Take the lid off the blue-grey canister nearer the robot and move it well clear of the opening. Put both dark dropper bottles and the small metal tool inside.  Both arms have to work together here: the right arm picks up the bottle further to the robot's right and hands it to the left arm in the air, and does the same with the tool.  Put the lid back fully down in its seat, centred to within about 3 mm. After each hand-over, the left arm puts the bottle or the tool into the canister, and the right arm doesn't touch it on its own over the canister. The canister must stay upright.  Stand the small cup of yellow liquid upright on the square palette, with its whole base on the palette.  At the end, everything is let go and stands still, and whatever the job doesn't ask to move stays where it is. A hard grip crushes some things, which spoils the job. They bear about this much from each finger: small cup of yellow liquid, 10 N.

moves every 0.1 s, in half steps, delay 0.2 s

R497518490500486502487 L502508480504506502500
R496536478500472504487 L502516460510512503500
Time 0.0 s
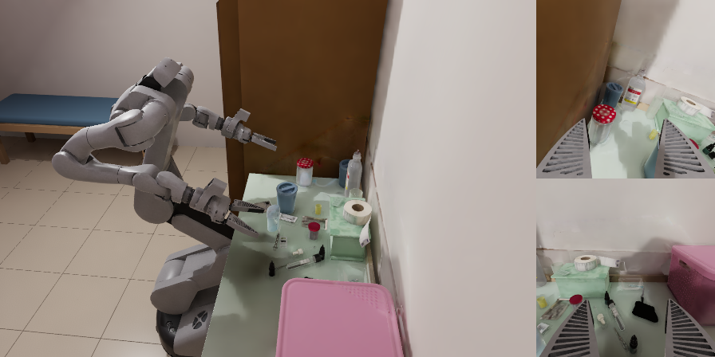C534 R498721516593535488488500401119e339679553 L512720645593536488500468405119e348679647

R497542474500466502479 L503522445513518505500e514516577
R500542476500464502487 L503526443513518505500e520522586
R499542474500464502480 L504526437515520505500
R501540474500464502487 L504526435515520505500
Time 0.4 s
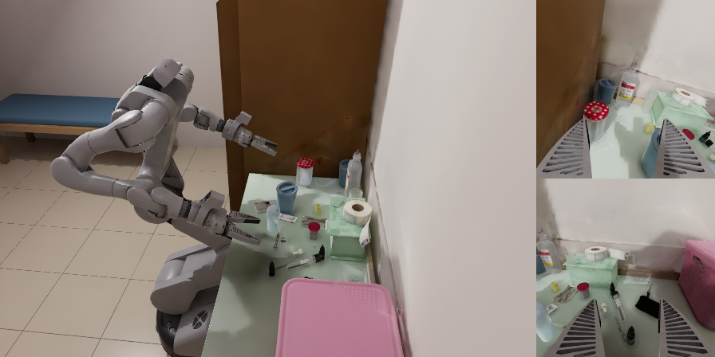C534 R496729512592538506507500400094e342686543 L513723638591539483493474404119e350682654

R504542476498464502479 L504524437515520505500
R506544475498466502487 L504524439515520505500
R510552475500466502480 L506524439517520504500
R512560477500464502487 L506522439516520502500
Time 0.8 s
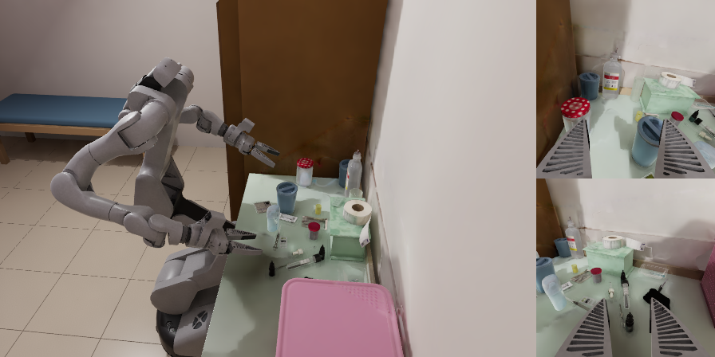C534 R494739508587540530532501405065e349694524 L513728625586544475481483403119e356689665

R521562484498470500481 L507518447512518503500
R525554494498480498488 L504516461510514503500
R524546496498484498495 L505512471508510501500
R518534496498488500500 L504510478506508501500
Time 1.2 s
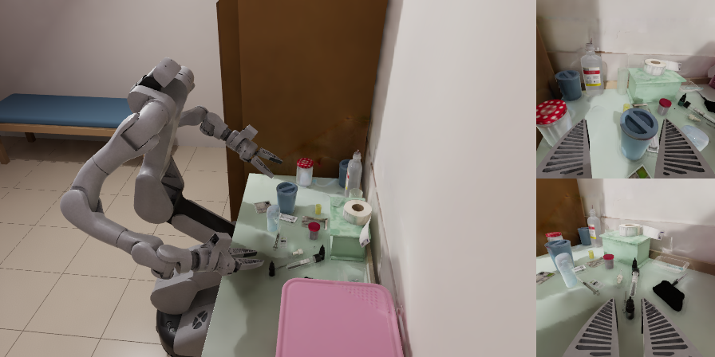C534 R496752505577542548552502415037e360700509 L514733614582549469469492405119e367697672

R518526498498494500500 L502510482506506501500
R516522502 L502508484506506501500
R515518505e511500487 L503508486504504502500
R512514503e509498487 L501506490504504502500
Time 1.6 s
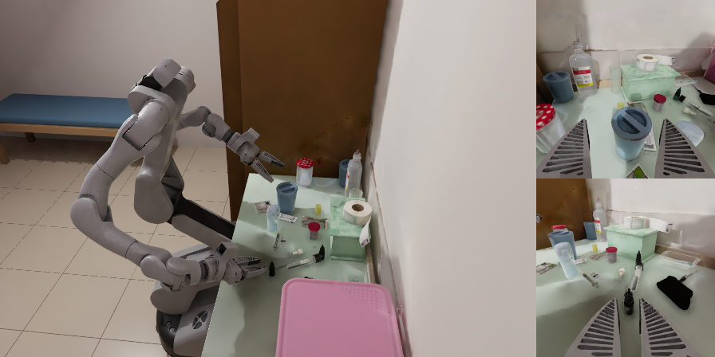C534 R498759505574542553558502418034e367704505 L515734609579551467464496407119e373701674

R508510501 L501506492
R506510501 L501504492
R508508501500498498500 L501504492502502500500
R508508501 L499508494
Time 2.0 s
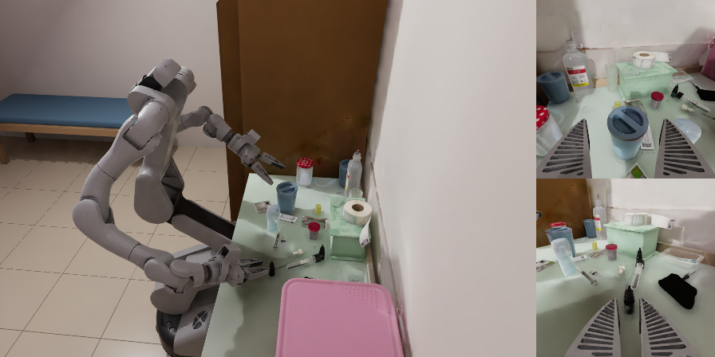C534 R500762506573542553558502419034e369704504 L515735607578552466462497408119e376704674

R508508501 L499508494502502502500
R506508501 L499506494502502502500
R504504500
hold
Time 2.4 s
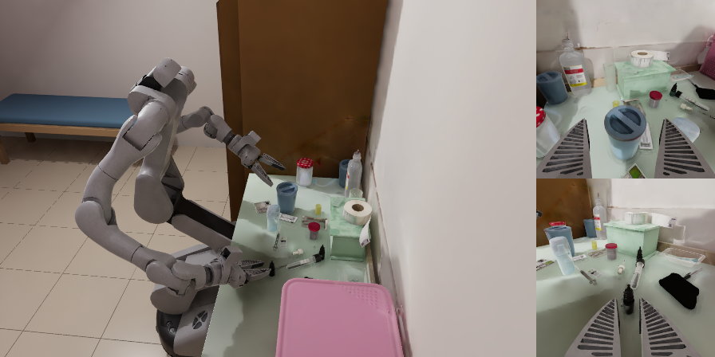C534 R501764507573542554558502419034e370705504 L515736605577553465460498408119e378705674

hold
hold
R513510509502498496500 L517516492502502502491
R524520518505500493500 L537530486505502506491
R528518515505500491500 L548536481505500508495
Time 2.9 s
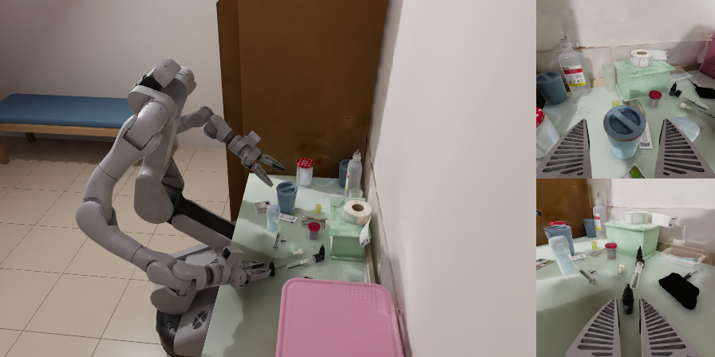C534 R502765507573541554559502419034e372706505 L515737605577554465460498408117e380706674

R527516513503500494500 L554534479503500508500
R523514512 L541528486
R519510510502502498500 L525522490
R512504503502502498477 L509514491498500500472
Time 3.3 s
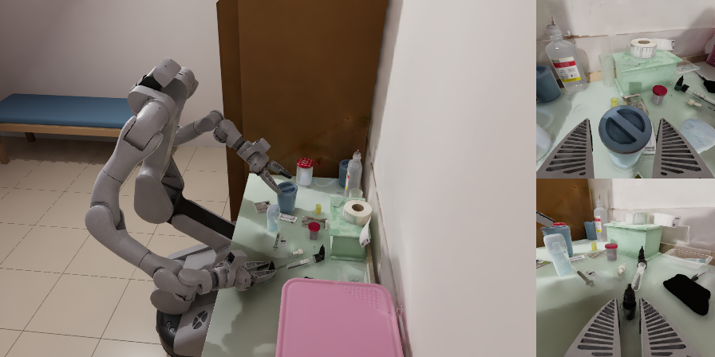C534 R506769510574537556559502420034e376709507 L524745602574559467460499408110e393714670

R506502499502500498477 L503502494498500500472
R502500500500500498490 L499498494498500500488
R500500502500500500492 L500500496500500500490
R500500502500500500492 L500500496500500500490
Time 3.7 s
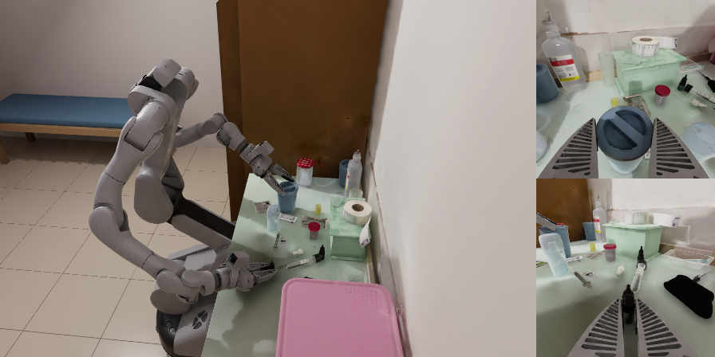C534 R508770511575535556559502419020e379711507 L526747601574559467460499408092e395715669

R500500500500500500492 L500500498500500500490
R496474498 L500484500
R494448497 L500466500498500498490
R489438493 L502450498497500494490
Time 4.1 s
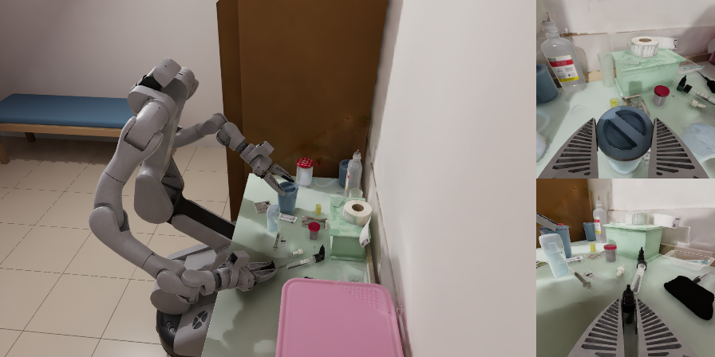C534 R508769511575535556559501420020e378710507 L526747601574559467460499408092e396715669

R483440492 L500450498497500494490
R487466495 L500470500
R492492501 L502488500
hold
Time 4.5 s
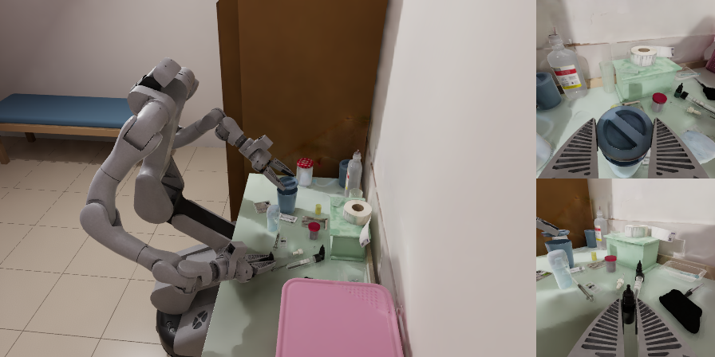C534 R507758510575535556559501419020e373707505 L526739601575557466460499408092e397716668

hold
hold
hold
hold
hold
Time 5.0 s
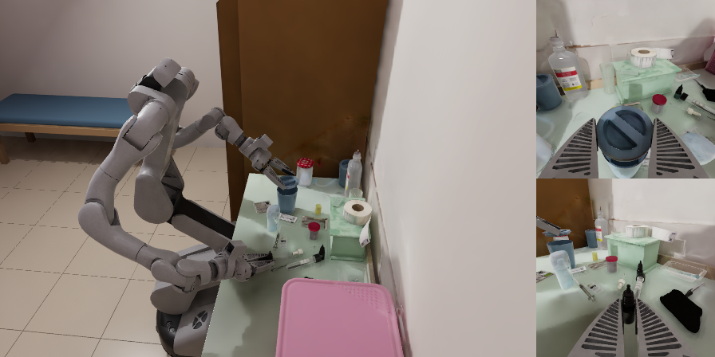C534 R506757510575535556559501419020e372707505 L526738601575556466460499408092e397716668

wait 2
L499498530500494500490
L498496560500486498490
L497500553500488500490
L495502553500488500490
L497498569500486498490
L495498575498484500490
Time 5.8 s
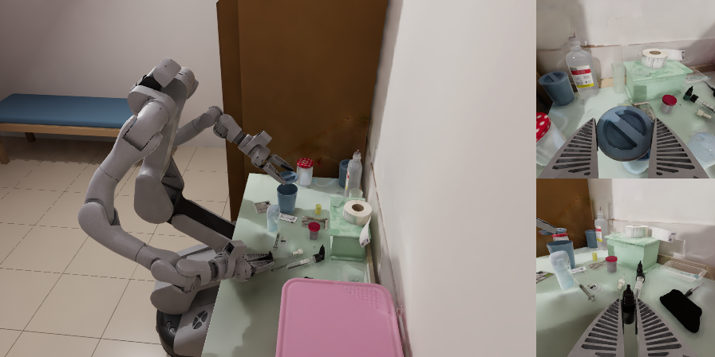C534 R506757510575535556559501419020e372707505 L526737610578556472467499406092e391714668

L493506571498484500490
L495514569500484500490
L494520567500484500490
L495542553500488502490
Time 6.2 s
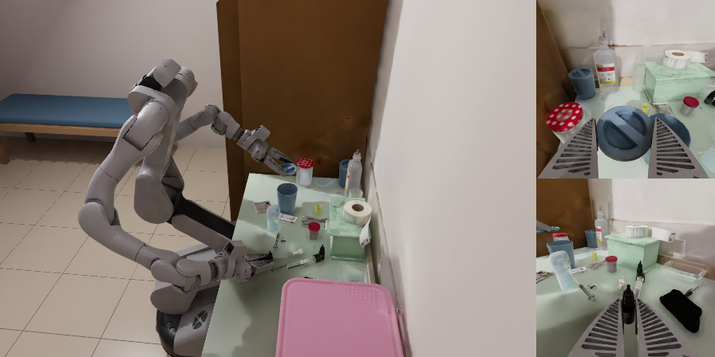C534 R506757510575535556559501419020e372707505 L526737625581555481478499403092e382710667

L496562539500492504490
L495564531500494504490
L496568518
Re497494492 L497576506498498504490
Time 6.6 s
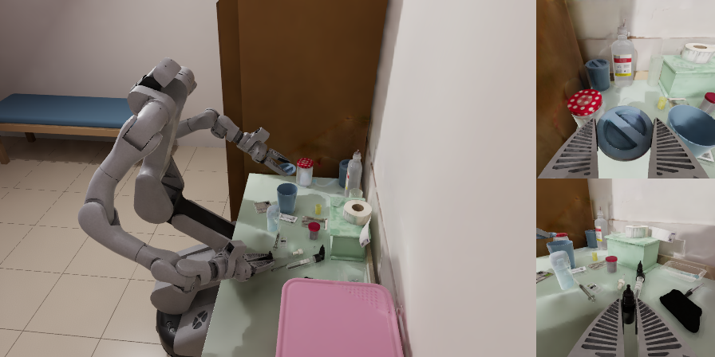C534 R506757510575535556559501419020e372707505 L525745635582556487485499401092e376707666

Re497494492 L498574502
L500570502500500504490
L500574500
L500568498
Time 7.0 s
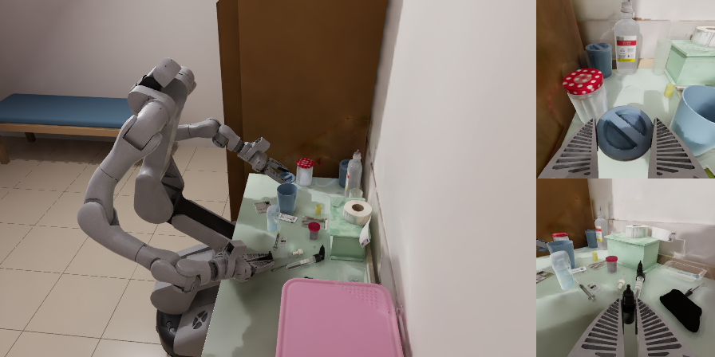C534 R506757510575536556559502419020e372706504 L525759636581557488487499401092e374705665

R507482513500498500490 L500556500500500502490
R514464525500496500490 L500548502
R518456536502494500490 L502528500500500500518
R520454542500492498490 L500510500500500500518
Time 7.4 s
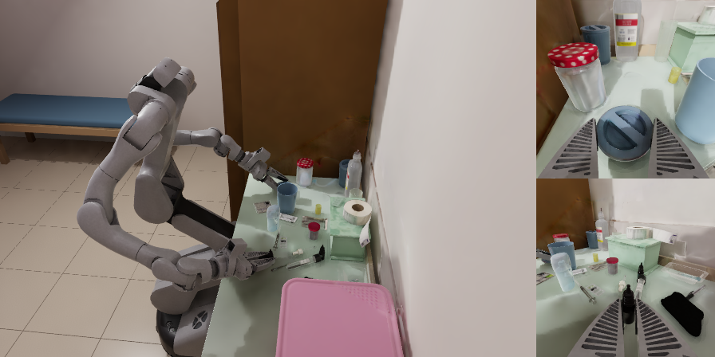C534 R507755512575535557560501420020e372706504 L525772636580559488487498401092e374706665

R525456548500492498490 L500500500502502500513
R529456553500492498490
R519472534
R520482536500494498490 L494472499
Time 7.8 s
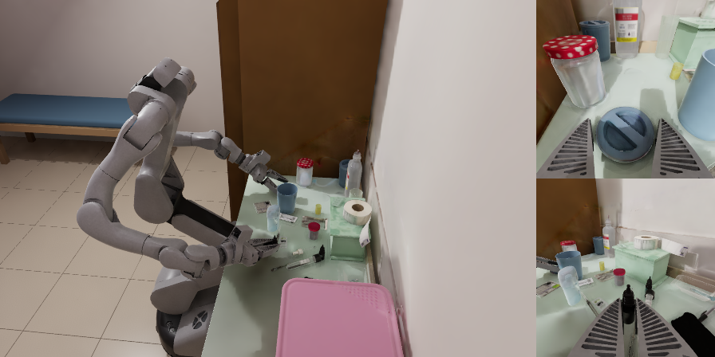C534 R511746521572534560564501423020e373705502 L525774636580559489487499401106e375706665

R525486548498494498490 L488442499500500498500
R524484540498494498490 L486448501
R522490536498494498490 L488450499500502496491
R524494538498496498490 L492438497500504496491
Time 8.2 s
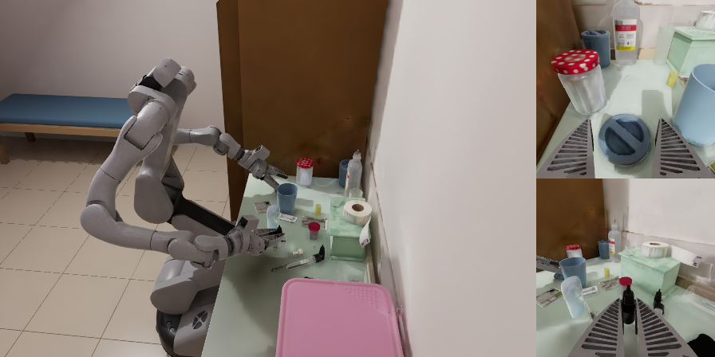C534 R515743529570534563567500426020e375706501 L524766636581558488487499401106e373705666

R526492542496496498490 L492430497500504496494
R517494527 L494456499
R517496527498496498490 L494456497500502498486
R522498536498494498490 L495442492500504496486
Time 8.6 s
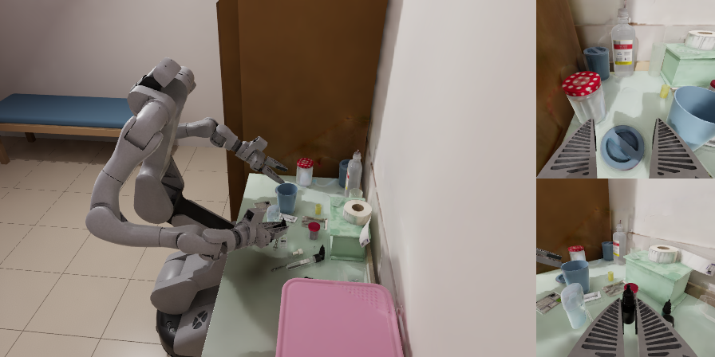C534 R518742537568534565569499428020e379707500 L523754635582555486485498401097e371703667

R526496540496494496490 L497430490499506494494
R518496522 L497456494
R518496524 L498462480500506498486
R522498536498496498490 L501452464500510496486
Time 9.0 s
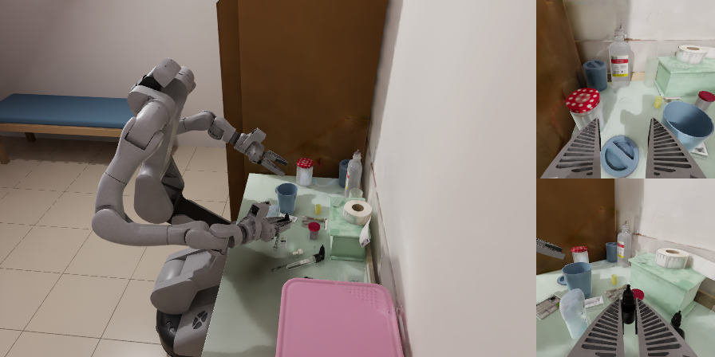C534 R522741544566534567572497431020e382709500 L522743633584553484482498402082e370702668

R524496544496494498490 L501442452499514494494
R518494522 L501464470500508498500
R518494522498498498490 L504478459500510498490
R521498534498496498490 L506482441500514498490
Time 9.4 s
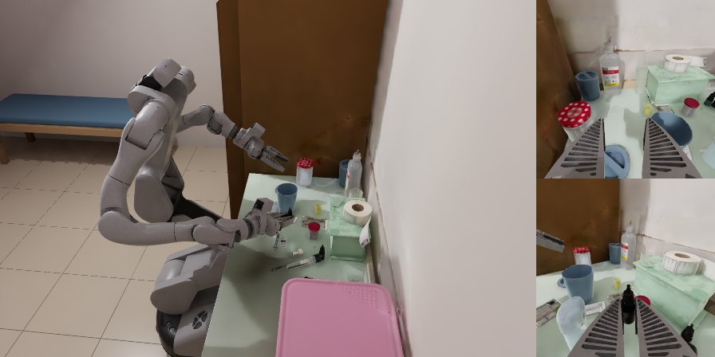C534 R525741551564534568574496433020e386710500 L522734627584551479476499403067e373703670

R526496542498494496490 L507478431500516498495
R520496522 L506484459502510498500
R520496518496498498490 L508488461502510498492
R521498530 L507494443500512500492
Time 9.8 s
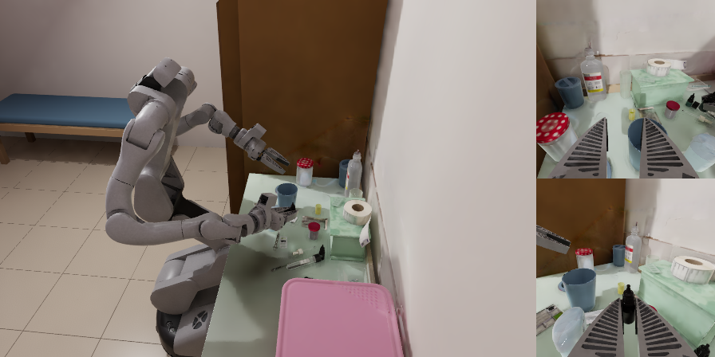C534 R528741559563534570576495435020e390712501 L523730615581550470467498406057e380708671

R524496536496496498490 L509492431500516498495
R518494522 L508496459502510498500
R520494518498498498490 L506498457502510500491
R518500524498498498490 L506498439502514500491
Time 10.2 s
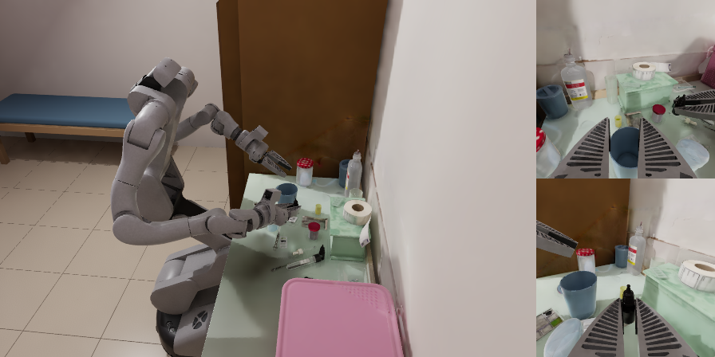C534 R531741565561535571577493437020e395713501 L524728604579549463459498409048e389712671

R521498528498496498490 L512494433502514498500
R516498517 L508498461502508500500
R512498503 L508498461502510500490
R506500501 L508498441500514500490
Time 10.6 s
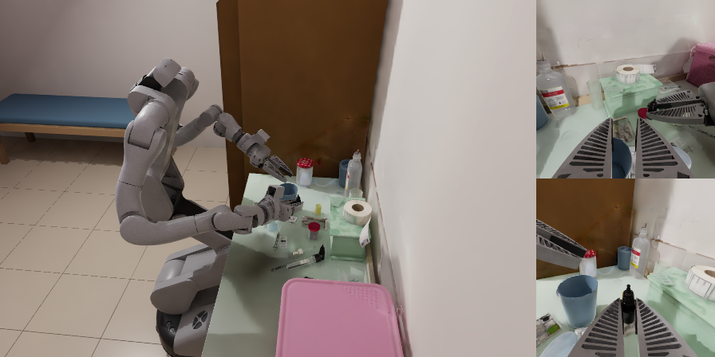C534 R533741571560535573579492439020e399714502 L525727591576549457451498413039e399715670

R504502502 L509494427500516498495
R504500500 L508496455500510498500
R504500498 L519506466
L526516459500502502500
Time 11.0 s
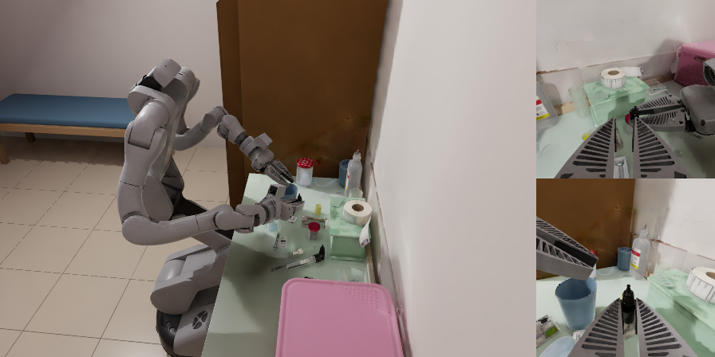C534 R534741571559535573579492439020e400714502 L526726580572548450444498417028e409718668

L530512459500502500500
L527508471
L522510482
L521510488
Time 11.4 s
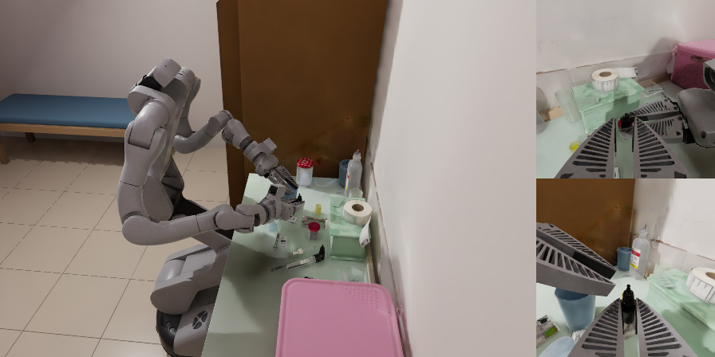C534 R534740571559535573579492439020e400714502 L530729572570549448442498419028e415720664

L519510490
L515508492
L514506495
L512506497
